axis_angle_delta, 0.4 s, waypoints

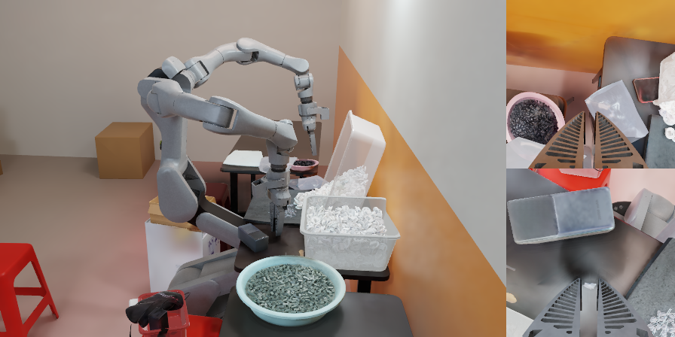R 414 -206 8, -1 1 -100, -46 89 1, 28. L 557 384 125, 17 -6 -98, 9 -99 8, 17. Camera 492 -1764 819, -10 93 -34, 99 10 0

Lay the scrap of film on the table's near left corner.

right position: 0.5 0.1 -0.5; rotation: 0.05 -1.00 0.03 0.6; gripper: 2.8
left position: 0.0 0.0 0.0; rotation: -0.59 -0.21 0.78 0.1; gripper: 1.8
